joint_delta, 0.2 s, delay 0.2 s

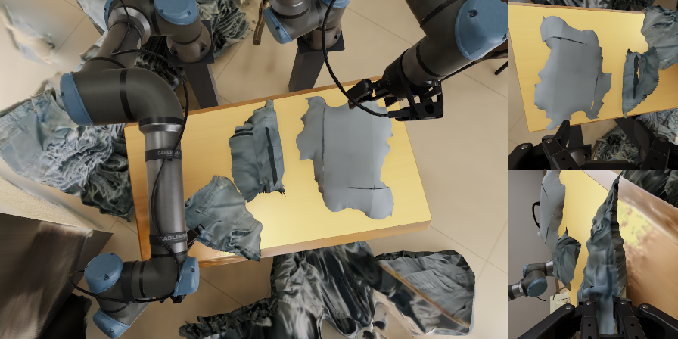R joints -92 -147 -38 -132 125 -61, 656 -227 708, -56 60 -57, 39 -42 -82, 21. L joints -67 -78 -92 -105 80 21, 418 211 942, 0 -21 -98, 4 -98 21, 87. Camera 666 -75 1666, -17 2 -98, 11 99 0

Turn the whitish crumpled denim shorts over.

R499512489518490510479
